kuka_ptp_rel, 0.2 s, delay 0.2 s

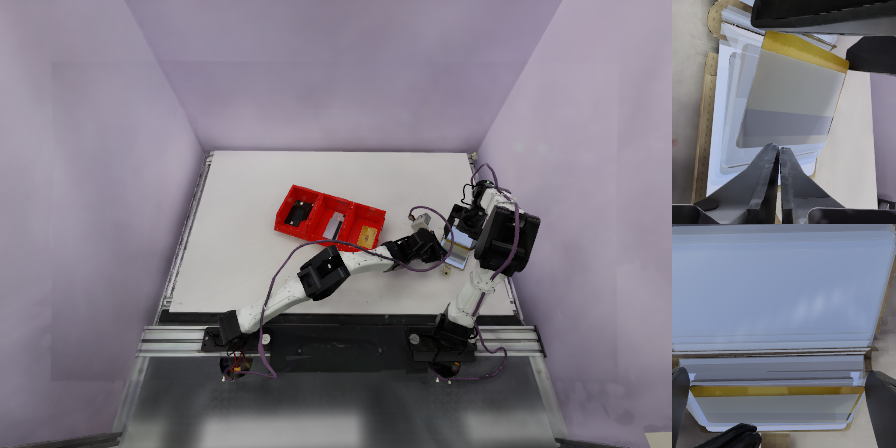R joints -21 114 79 -51 2 9, 328 -425 32, 7 -6 -100, -49 -87 2, 84. L joints -65 162 130 6 -2 -69, 281 -367 25, 41 -81 -42, -17 -52 84, 0. Camera -169 13 969, 52 0 -86, 0 -100 0

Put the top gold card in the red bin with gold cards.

R: PTP_REL {A1 -0.25, A2 1.72, A3 2.84, A4 -0.75, A5 0.10, A6 -0.49}
R: GRIP(76.8)
L: PTP_REL {A1 0.03, A2 0.01, A3 0.00, A4 -0.04, A5 0.05, A6 -0.02}
